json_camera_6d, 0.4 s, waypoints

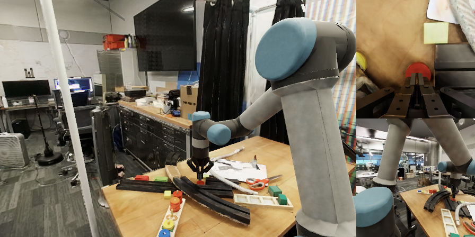R 102 268 861, 2 97 26, 98 3 -18, 1. Camera 524, -2 -97 -25
{"arm": {"position": [0.102, 0.268, 0.861], "rotation": [0.182, -0.257, 0.949, 0.983, 0.032, -0.180], "gripper": 0.001}}

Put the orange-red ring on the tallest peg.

{"arm": {"position": [0.104, 0.285, 0.863], "rotation": [0.182, -0.253, 0.950, 0.983, 0.028, -0.181], "gripper": 0.000}}
